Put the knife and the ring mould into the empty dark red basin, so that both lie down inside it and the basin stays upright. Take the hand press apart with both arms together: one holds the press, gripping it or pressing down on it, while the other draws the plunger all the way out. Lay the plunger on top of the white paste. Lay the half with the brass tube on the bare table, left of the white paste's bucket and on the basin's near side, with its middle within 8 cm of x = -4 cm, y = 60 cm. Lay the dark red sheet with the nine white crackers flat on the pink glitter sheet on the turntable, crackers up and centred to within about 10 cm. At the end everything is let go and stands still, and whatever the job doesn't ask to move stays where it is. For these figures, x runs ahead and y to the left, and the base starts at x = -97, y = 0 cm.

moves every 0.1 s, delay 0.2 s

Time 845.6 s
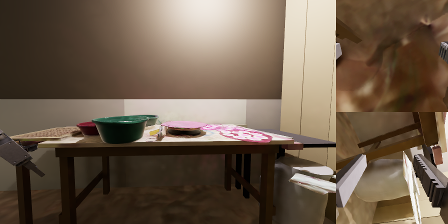C503 R657606303504513599532406511046e639547177 L362566363520588544588504452092e350560299 E500502

R505478491502498495500 L493477499501502501500
R506479491502498495500 L493477499500502501500
R502492498 L497488501496501500500
R505479491503497495500 L494476499501502500500
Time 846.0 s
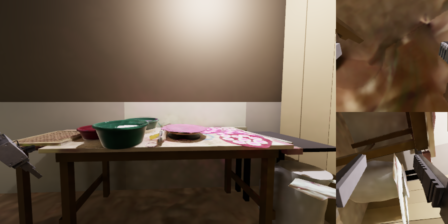C503 R659613299503510599526404509046e637554176 L360571365520588543586505449092e348563301 E500502

R504479491503497495500 L493476499500502501500
R501491498 L495488500496501501500
R505479491502498495500 L494476498501501501500
R505479491503498495500 L494476499500501501500
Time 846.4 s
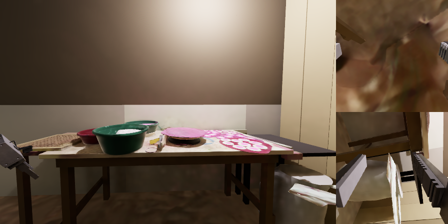C502 R660615297500509600521403508046e638555177 L357569364521589541585504448092e347560299 E500502

R501491498 L496488501495501500500
R505479492503498495500 L493477498501502501500
R504478492503497495500 L493476499501502501500
R501491498 L496488501496501500500
